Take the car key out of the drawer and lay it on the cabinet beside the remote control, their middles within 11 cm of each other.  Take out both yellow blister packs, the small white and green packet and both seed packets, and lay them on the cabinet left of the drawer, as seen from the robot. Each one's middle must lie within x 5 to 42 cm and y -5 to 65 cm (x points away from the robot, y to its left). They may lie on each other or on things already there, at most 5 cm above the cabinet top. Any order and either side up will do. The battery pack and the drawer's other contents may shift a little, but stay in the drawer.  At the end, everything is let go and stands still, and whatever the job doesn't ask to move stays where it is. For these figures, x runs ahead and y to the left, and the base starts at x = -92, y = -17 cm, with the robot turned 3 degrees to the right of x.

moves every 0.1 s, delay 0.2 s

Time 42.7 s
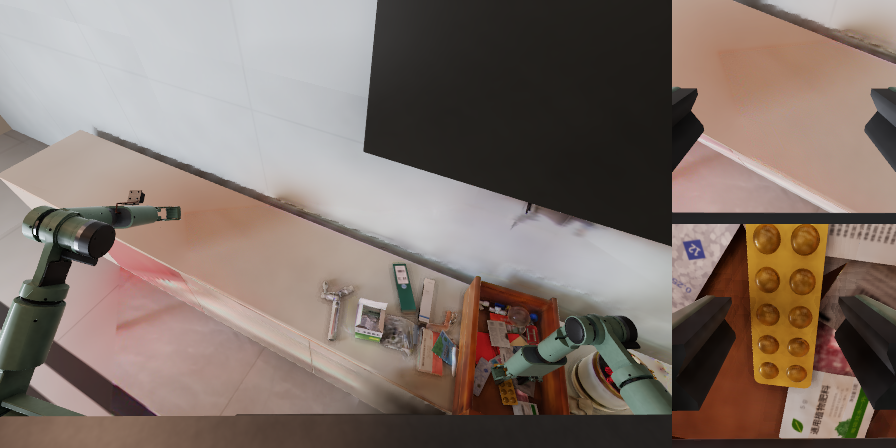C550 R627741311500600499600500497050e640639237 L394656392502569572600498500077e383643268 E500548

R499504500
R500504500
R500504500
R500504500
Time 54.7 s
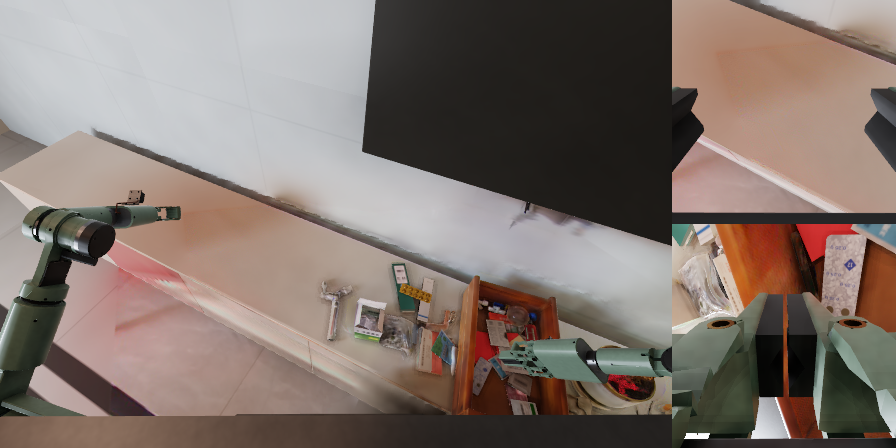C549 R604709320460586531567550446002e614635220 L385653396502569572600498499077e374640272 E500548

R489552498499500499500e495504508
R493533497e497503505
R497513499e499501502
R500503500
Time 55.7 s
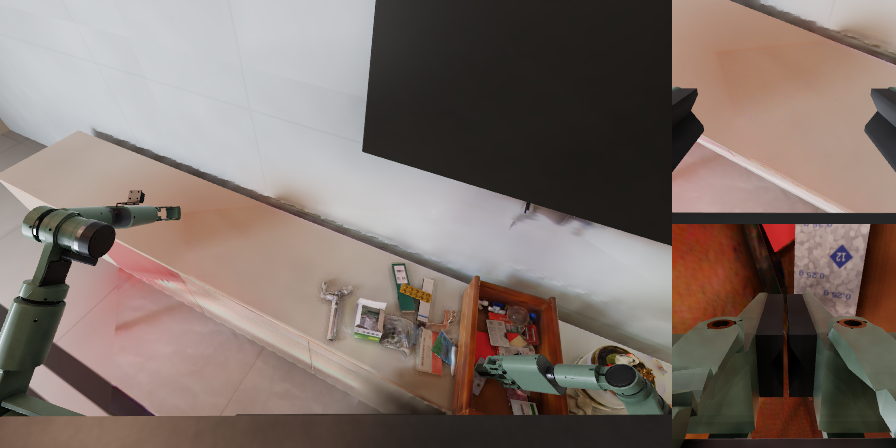C549 R599733320461587530568549445002e612637223 L385653396502569572600498499077e374640272 E500548

R502504501496500495500
R501504502497500496500
R501504501498500498500
R501504500
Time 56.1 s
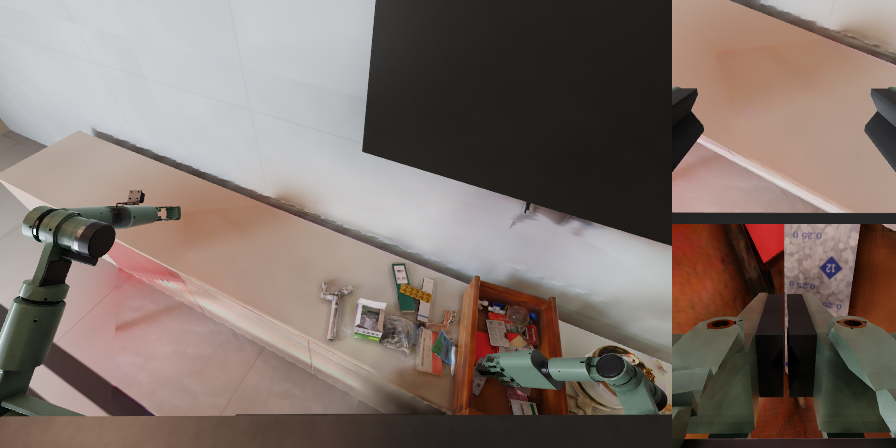C549 R600734320466590526570543443002e611637226 L385653396502569572600498499077e374640272 E500548

R500504500
R500504500
R500504500
R500504500
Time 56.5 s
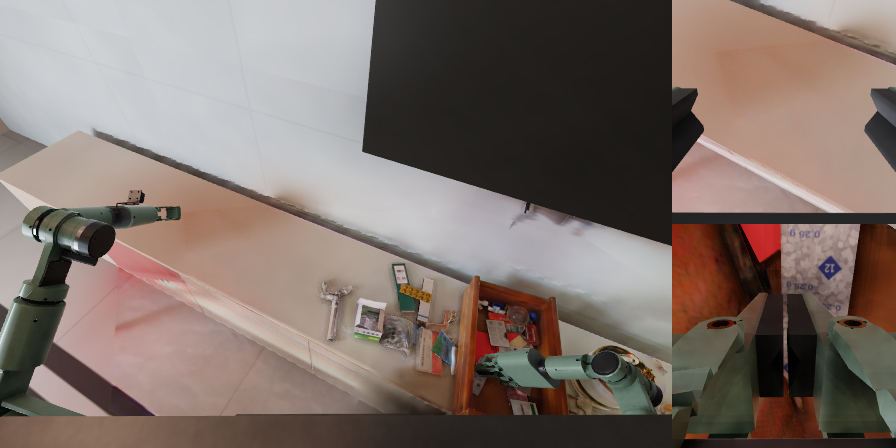C549 R600736320467591525571541442002e611638227 L385653396502569572600498499077e374640272 E500548

R500503500
R500503501
R500503500
R500503500
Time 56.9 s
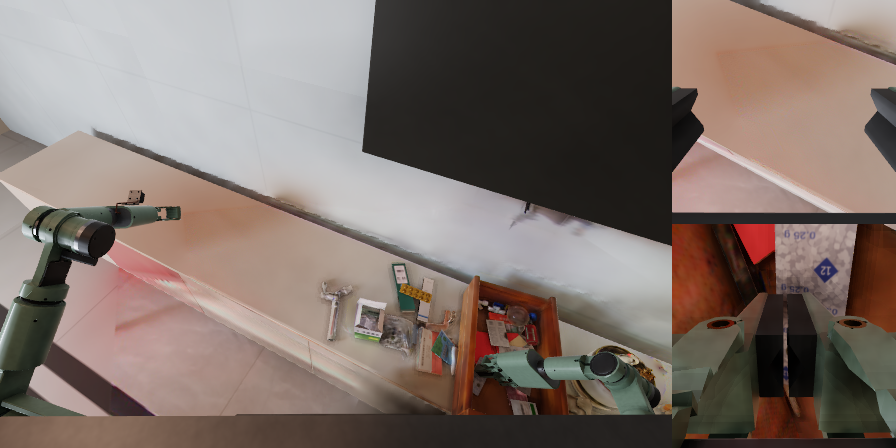C549 R600737320468591525571541442002e611638227 L385653396502569572600498499077e374640272 E500548

R501503500
R501503500
R500503500
R500503500
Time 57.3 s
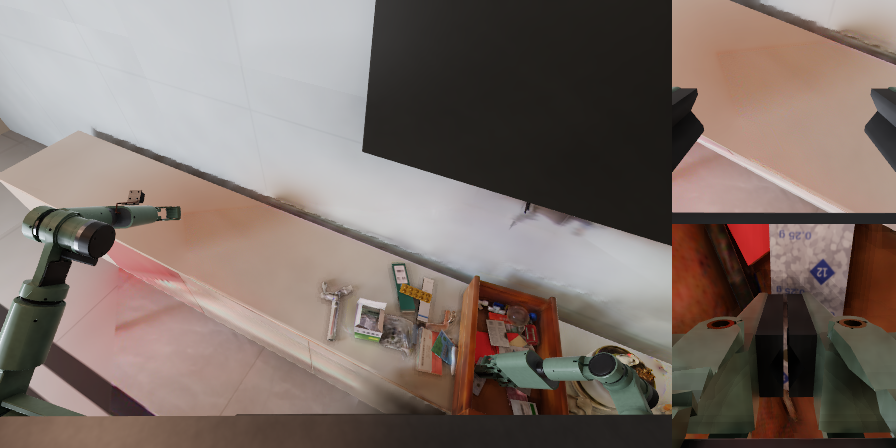C549 R600738320468591524571540442002e611638228 L385653396502569572600498499077e374640272 E500548

R500503500
R500503500
R500503500
R500500500
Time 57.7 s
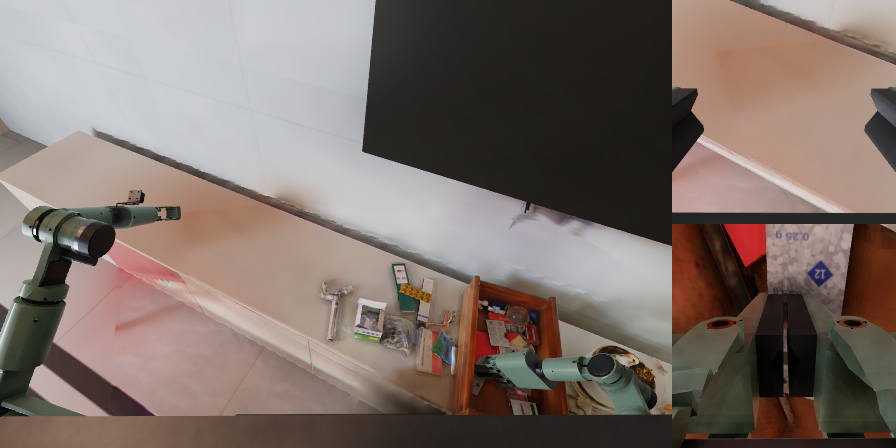C549 R600739321468591525571541442002e611638228 L385653396502569572600498499077e374640272 E500548

R500500500
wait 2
R500502499
R500503500
R504502495
R508501490
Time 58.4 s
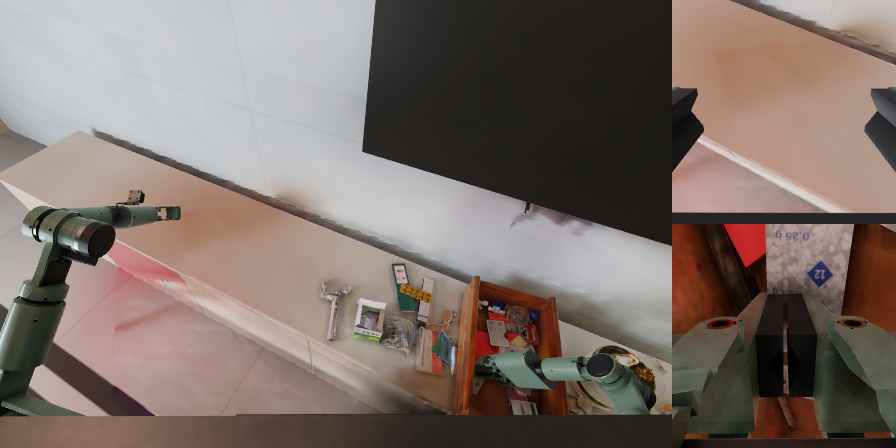C549 R600739321467591525571541442002e611638228 L385653396502569572600498499077e374640272 E500548

R509501488
R509501487
R507501489
R506501491
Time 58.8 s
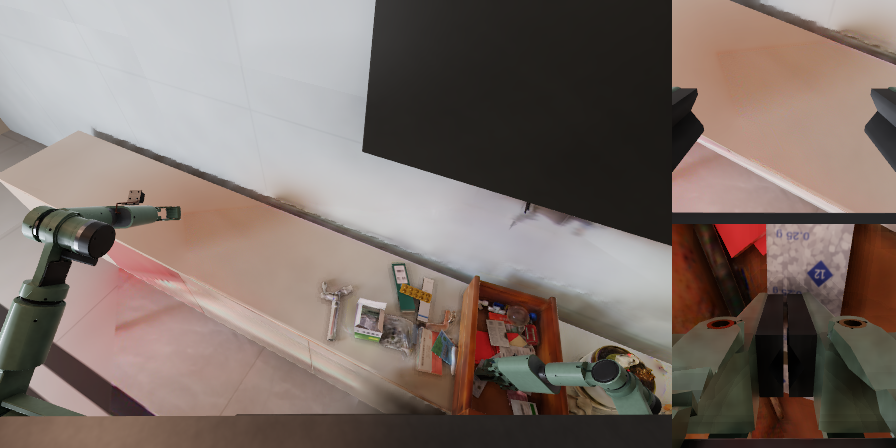C549 R601740318467591525571542443002e611637226 L385653396502569572600498499077e374640272 E500548

R506501491
R507501491
R506501492
R506500492
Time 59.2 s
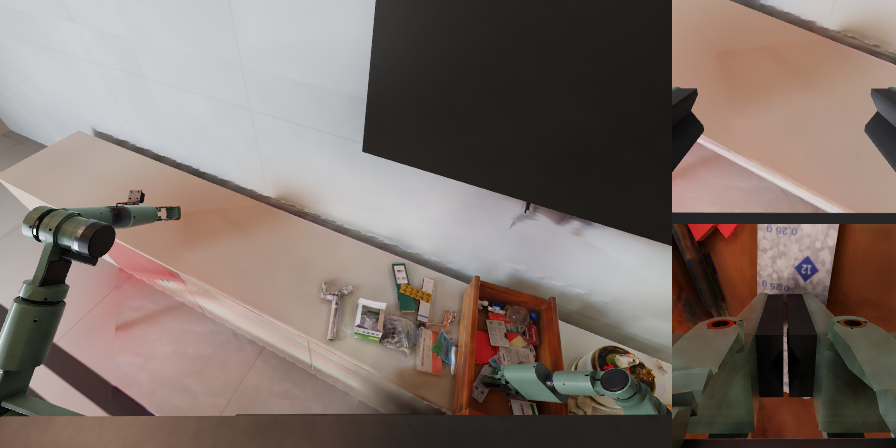C549 R604740314467591525571541443002e612636223 L385653396502569572600498499077e374640272 E500548

R505500493
R505501494
R503501496
R501496498
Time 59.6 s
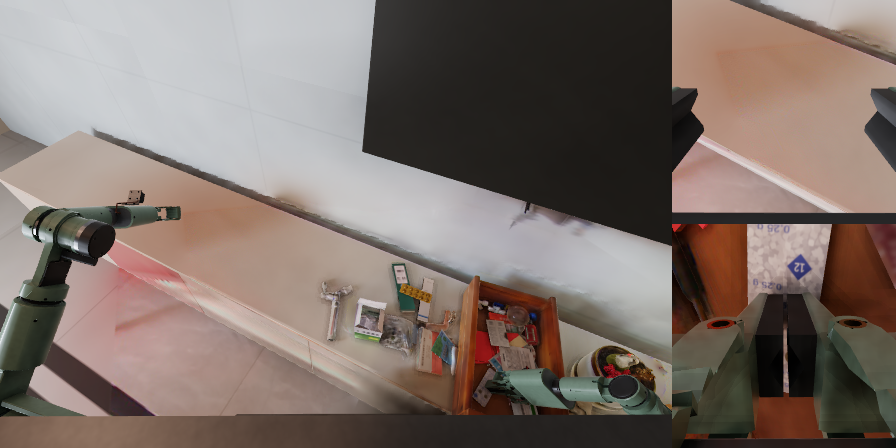C549 R606740311467591524571541443002e613635221 L385653396502569572600498499077e374640272 E500548

R500492500
R501497501497500496517
R502502501494500492517
R501503503493500491512
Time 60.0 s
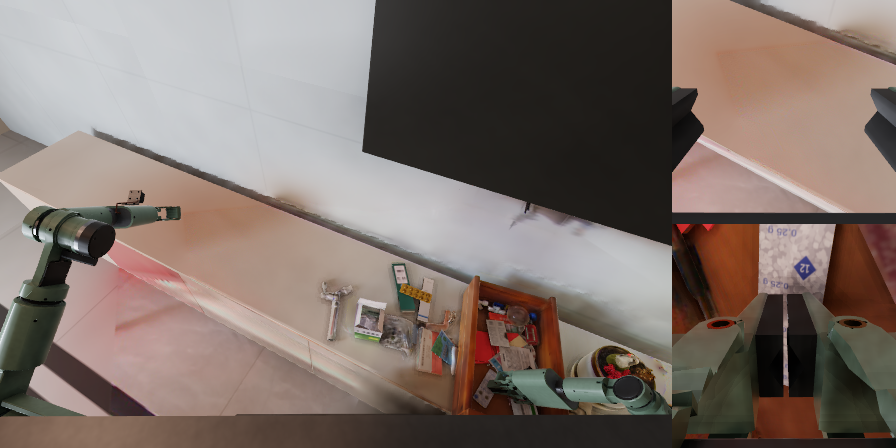C549 R607739310469592524571540442004e614635220 L385653396502569572600498499077e374640272 E500548

R500501503495499494500
R500501503495499493518
R502502503493500491518
R501502504493500491513
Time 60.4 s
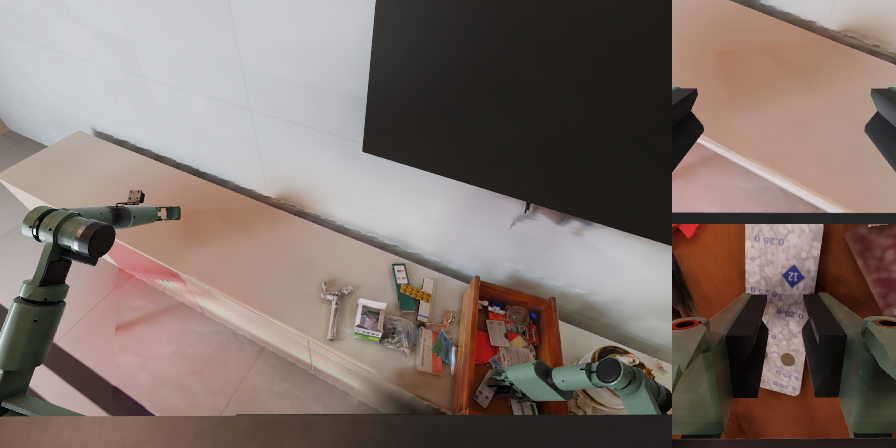C549 R608739310479596516575526439020e612637224 L385653396502569572600498499077e374640272 E500548

R501501503496500494500
R501501503496500493517
R501502503494500491517
R500502504493499491513
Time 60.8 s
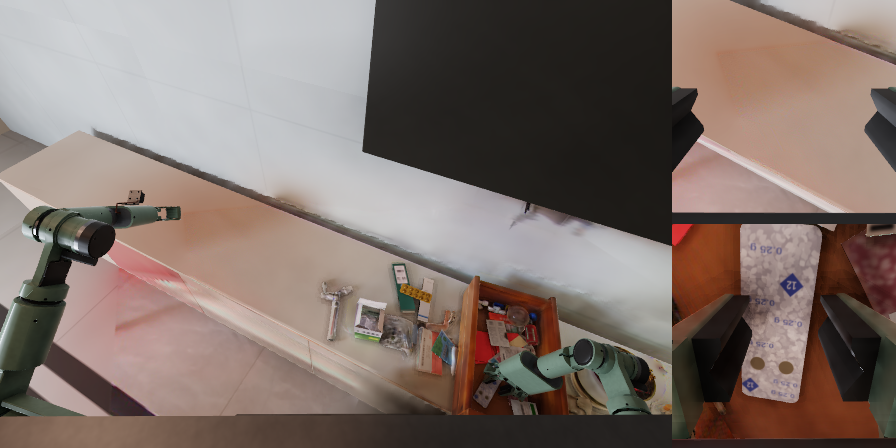C549 R609740311489599507577513437036e610639231 L385653396502569572600498499077e374640272 E500548

R501501504495500494500
R501500503
hold
hold
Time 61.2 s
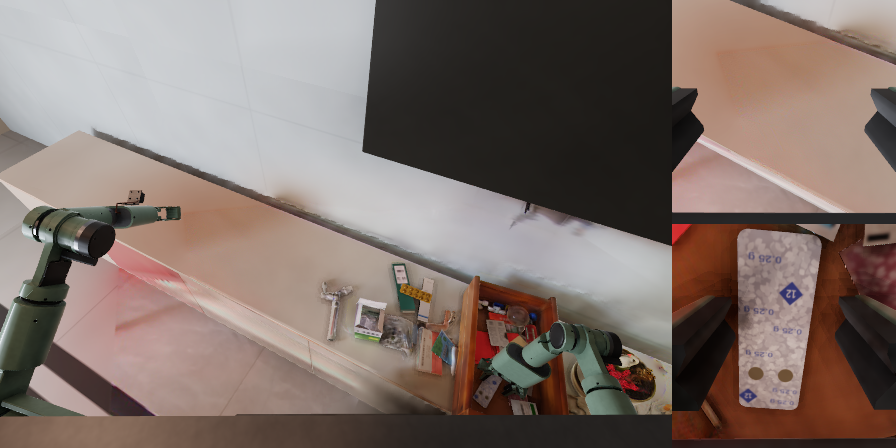C549 R608741312498600500578501437050e607641237 L385653396502569572600498499077e374640272 E500548

hold
R499500501500503499500
R498500502501506499500
R497500502501506499500
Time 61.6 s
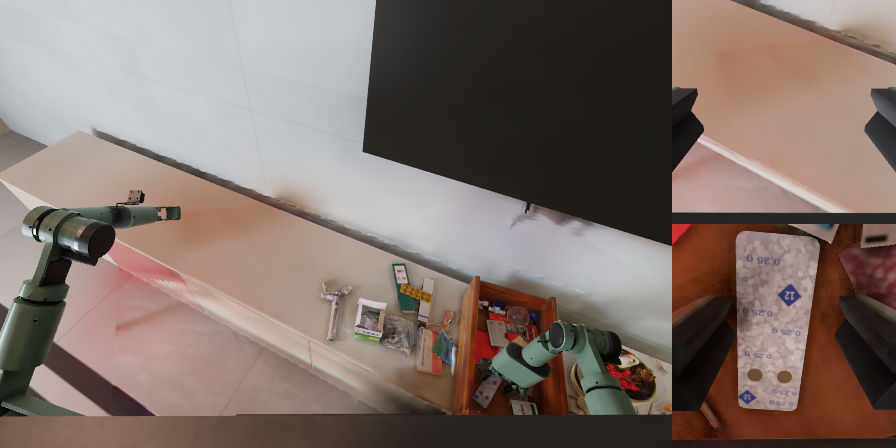C549 R609741312499600499577500436050e606641237 L385653396502569572600498499077e374640272 E500548

R499502501500504499500
R500504500
R500504501
R500504500
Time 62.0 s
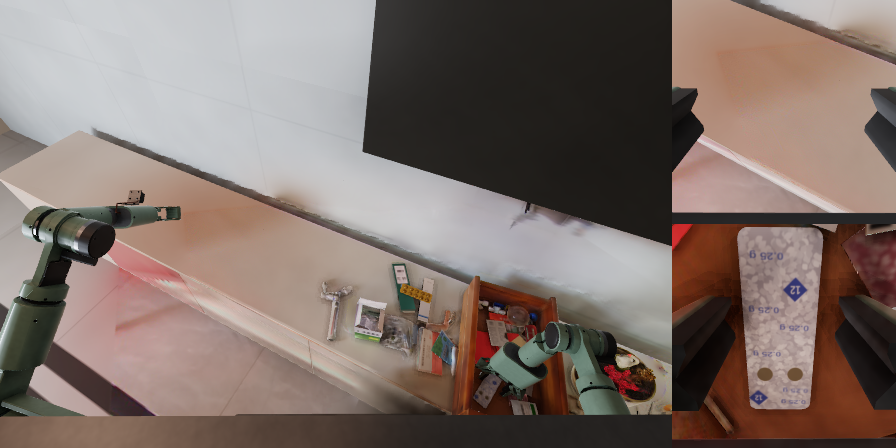C549 R608741313500600499573499432050e604641237 L385653396502569572600498499077e374640272 E500548

R500504500
R500503500
R500502501
R500502501
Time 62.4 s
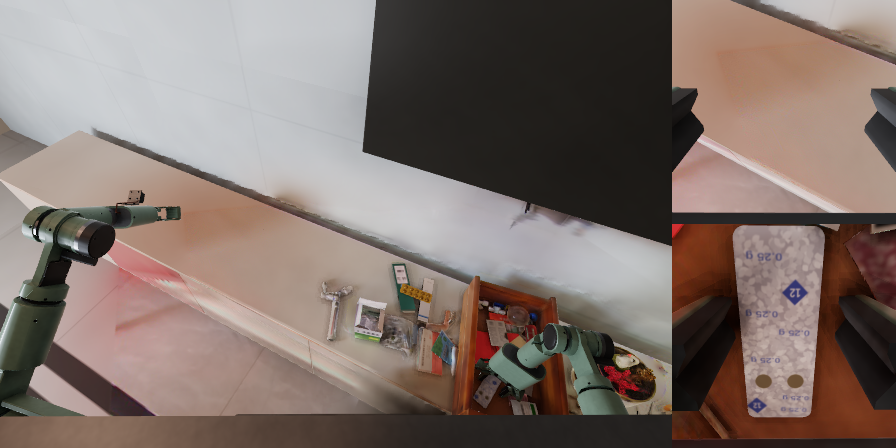C549 R608743312500600499573499431050e604641238 L385653396502569572600498499077e374640272 E500548

R500503500
R500504500
R500504500
R500500500
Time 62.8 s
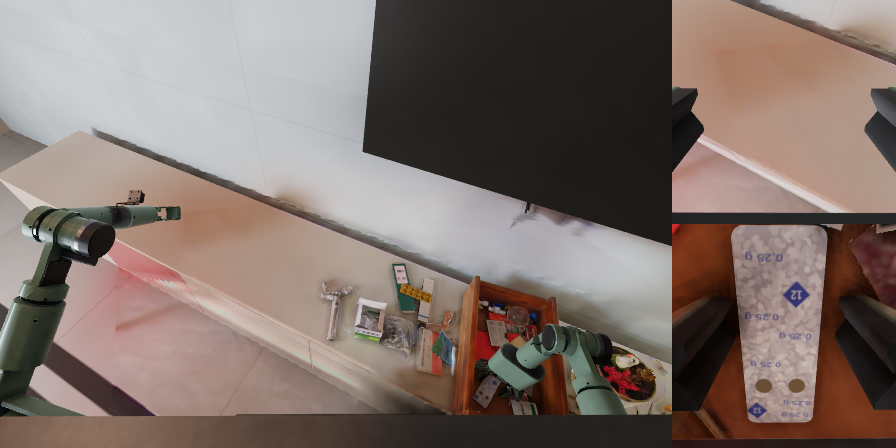C549 R608744312500600499573499431050e604641238 L385653396502569572600498499077e374640272 E500548

R500500500
R500500500
R500499500
hold
R500498500500500500492
R500497500500500500492
R500498500500500500481
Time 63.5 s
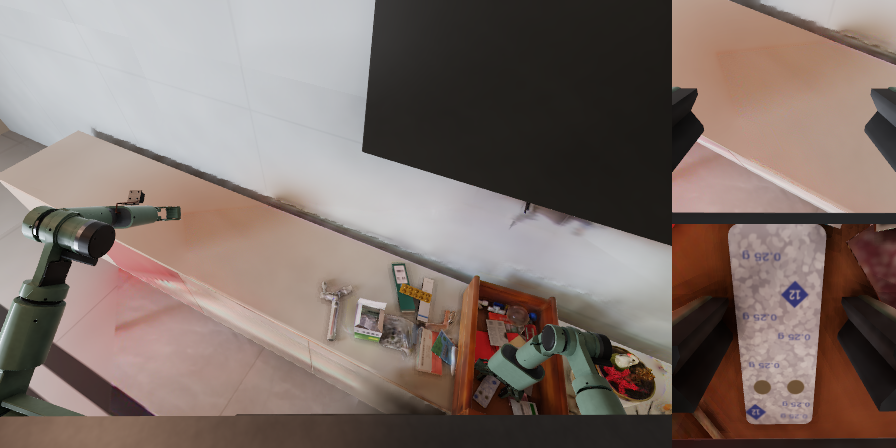C549 R607744313500600500572499431052e604641238 L385653396502569572600498499077e374640272 E500548

R500499500500500500488
R501500500500500500493
R500500500500500500494
R500500500500500500494
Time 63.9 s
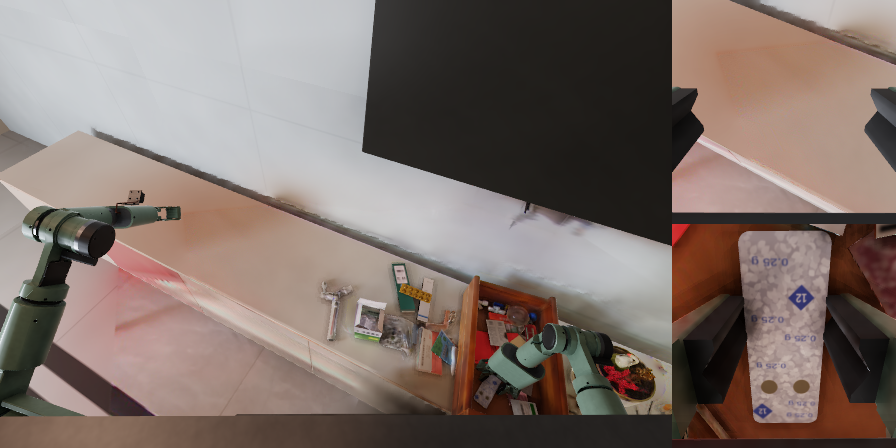C549 R608743313501600500573500431038e604641238 L385653396502569572600498499077e374640272 E500548

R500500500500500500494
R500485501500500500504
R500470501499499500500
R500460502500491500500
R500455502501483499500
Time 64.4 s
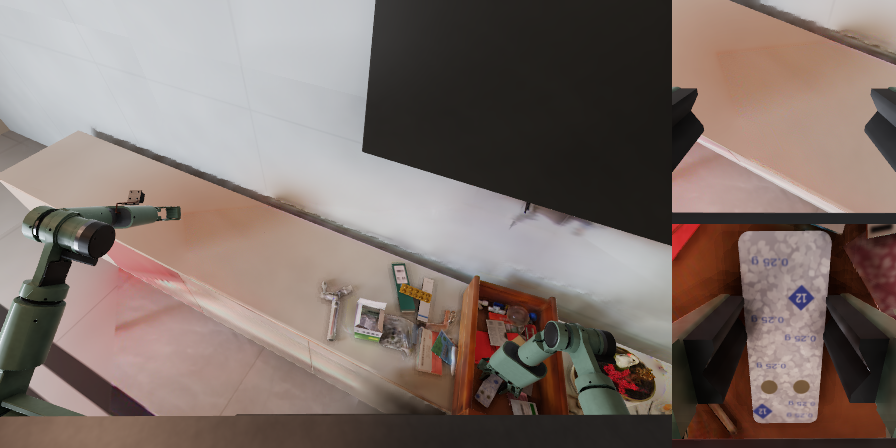C549 R607739313500600499573499432038e604641237 L385653396502569572600498499077e374640272 E500548

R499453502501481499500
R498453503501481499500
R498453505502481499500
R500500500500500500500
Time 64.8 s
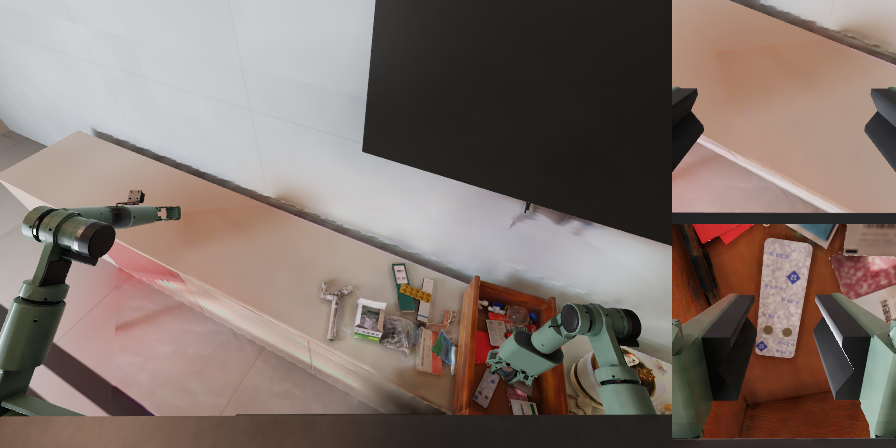C549 R607720314501600501587499450030e610640237 L385653396502569572600498499077e374640272 E500548

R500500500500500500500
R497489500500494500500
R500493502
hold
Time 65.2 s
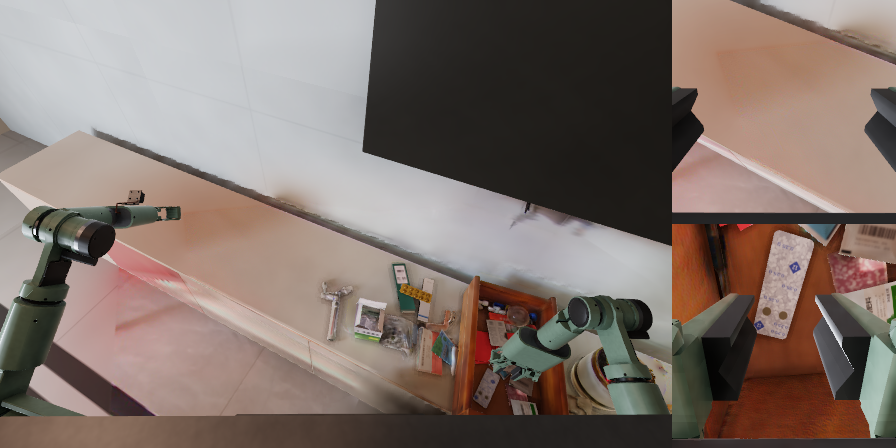C549 R606714313501600500591499459030e613640237 L385653396502569572600498499077e374640272 E500548

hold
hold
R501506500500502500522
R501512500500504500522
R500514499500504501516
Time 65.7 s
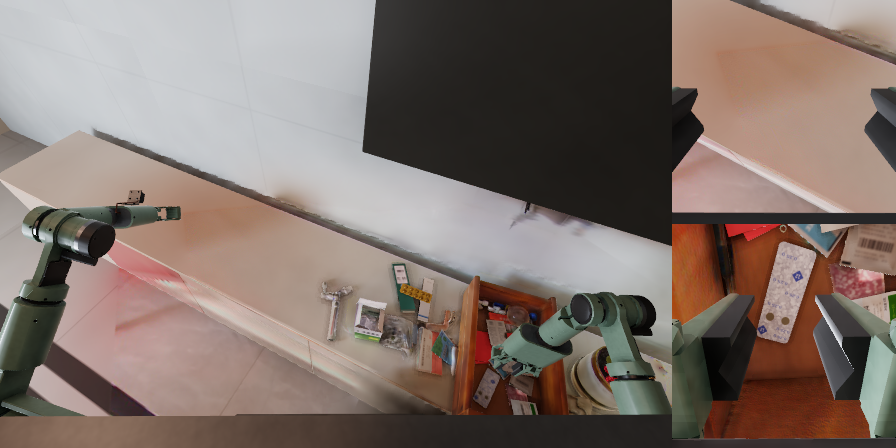C549 R606712315501600502592500461030e614640238 L385653396502569572600498499077e374640272 E500548

R500514499500504501500
R501515499500505500500
R500514499500504500500
R501514499500504501500
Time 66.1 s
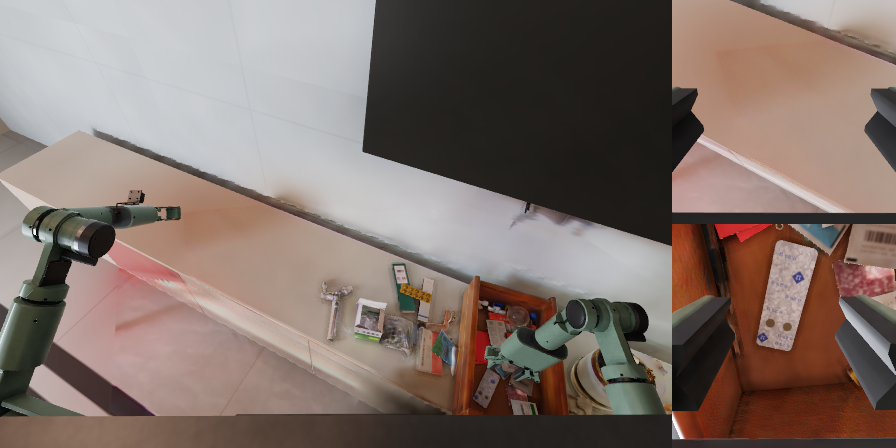C549 R606718315501600501589500455051e612640237 L385653396502569572600498499077e374640272 E500548

R501514500500505501500
R500514499500504500500
R500514499499504500500
R501512500499504501500
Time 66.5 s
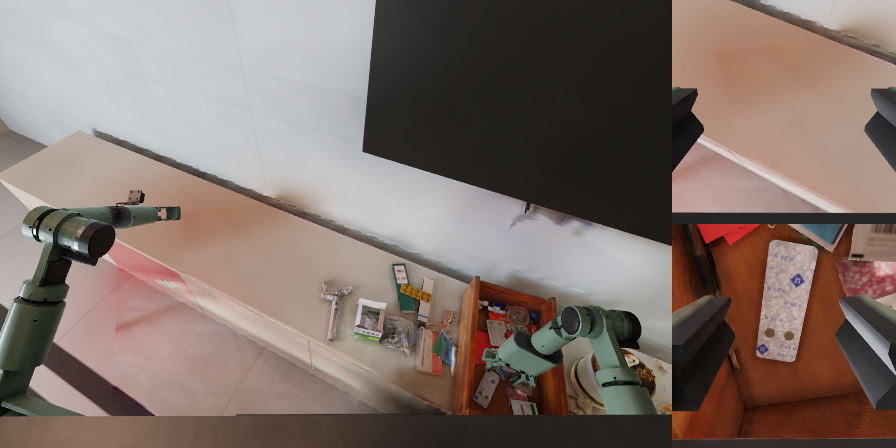C549 R606724314500600501586501449051e610640236 L385653396502569572600498499077e374640272 E500548

R501511499500503501500
R500509500500503500500
R500509499
R500508499500502500500
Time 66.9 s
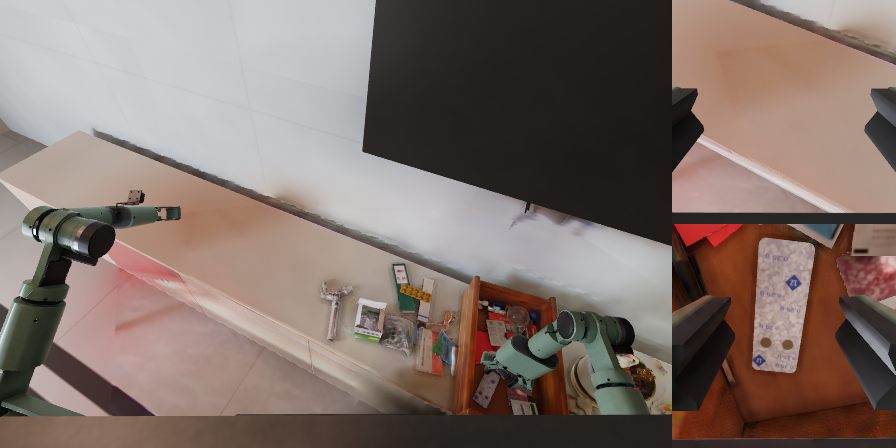C549 R607729314500600500583500445051e609640236 L385653396502569572600498499077e374640272 E500548

R500507500500503501500
R500507500
R501506500500502500500
R501506500
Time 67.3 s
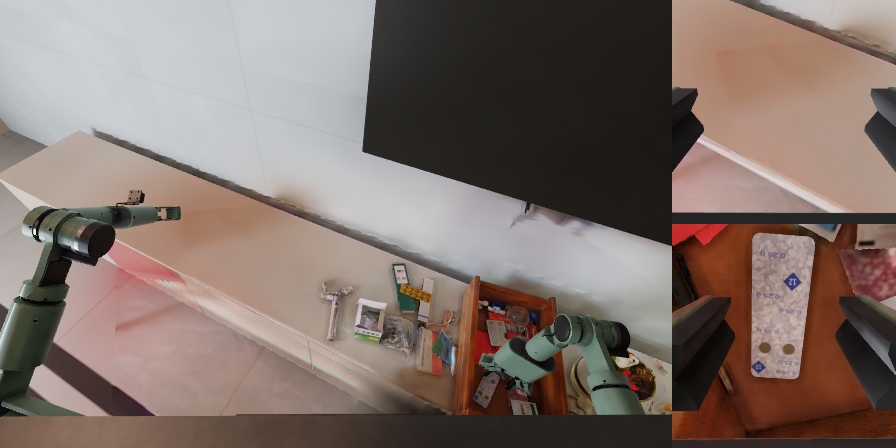C549 R607732313499600500581501442051e608641236 L385653396502569572600498499077e374640272 E500548

R500505500500502500500
R500504500
R500504500
R500504500500501500500
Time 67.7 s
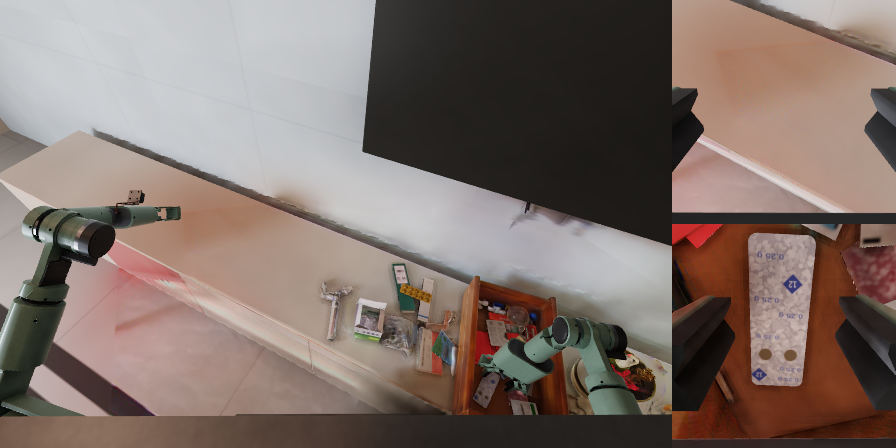C549 R607735313499600500580501440051e607641236 L385653396502569572600498499077e374640272 E500548

R500504500
R500504500500501500500
R500504500
R500504500500502500500
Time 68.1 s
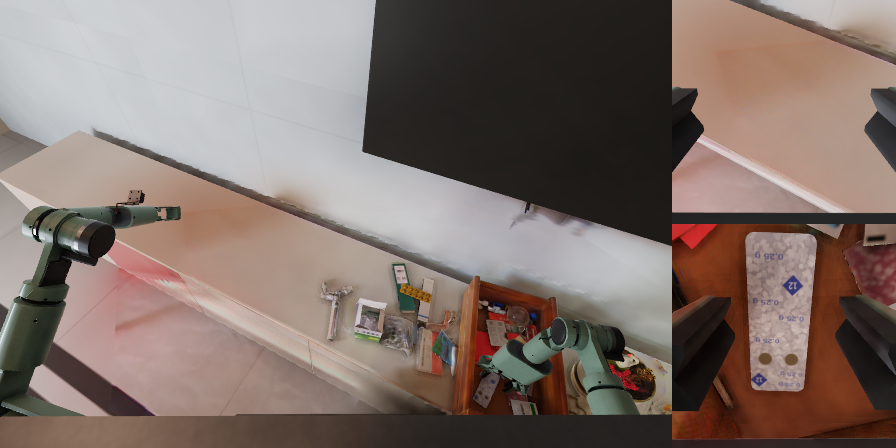C549 R607736313499600500579501439051e606641236 L385653396502569572600498499077e374640272 E500548

R500504500
R500504500
R500504500500501501500
R500503500
